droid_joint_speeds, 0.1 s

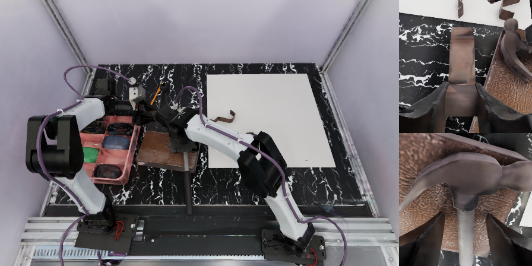R joints 56 129 110 -57 14 43, 277 78 62, 34 6 -94, 19 -98 0, 47. L joints 6 102 63 -23 70 59, 378 197 127, 26 -92 -30, -96 -28 0, 30. Camera -107 -28 852, 50 7 -86, 11 -99 -1

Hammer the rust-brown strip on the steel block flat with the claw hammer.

[0.04, 0.02, 0.04, -0.06, 0.09, 0.01, 0.44, 0.00, 0.00, 0.00, 0.00, 0.00, 0.00, 1.00]
